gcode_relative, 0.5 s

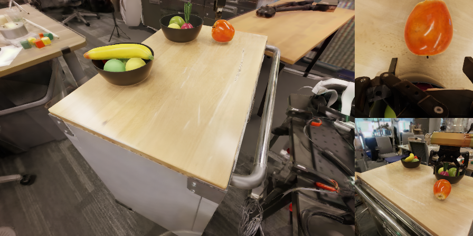R 562 -260 91, -2 0 -100, -34 94 0, 87. Camera 407 443 300, 27 -62 -73, -91 -40 0

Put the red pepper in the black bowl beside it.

G91 G1 X-13.4 Y-5.1 Z0.4 A-0.3 B0.2 C-2.7 S87.2
